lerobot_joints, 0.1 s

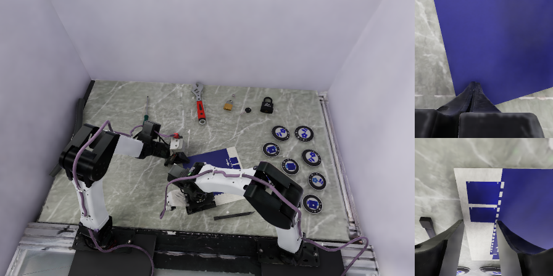R joints 64 111 70 -50 1 -45, 159 -35 18, 1 -1 -100, 94 33 0, 40. L joints -18 114 50 9 60 50, 319 61 20, 2 -92 -40, -100 -2 -1, 0. Camera -133 -42 920, 53 3 -85, 6 -100 1
{"right_j1.pos": 64.2, "right_j2.pos": 110.9, "right_j3.pos": 69.8, "right_j4.pos": -49.6, "right_j5.pos": 0.5, "right_j6.pos": -44.8, "right_grip.pos": 46, "left_j1.pos": -17.7, "left_j2.pos": 113.6, "left_j3.pos": 49.8, "left_j4.pos": 9.5, "left_j5.pos": 59.8, "left_j6.pos": 50.2, "left_grip.pos": 0}

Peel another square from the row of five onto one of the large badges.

{"right_j1.pos": 64.3, "right_j2.pos": 109.9, "right_j3.pos": 71.3, "right_j4.pos": -49.0, "right_j5.pos": 0.2, "right_j6.pos": -44.1, "right_grip.pos": 47, "left_j1.pos": -17.4, "left_j2.pos": 114.9, "left_j3.pos": 49.6, "left_j4.pos": 5.8, "left_j5.pos": 56.2, "left_j6.pos": 50.9, "left_grip.pos": 0}
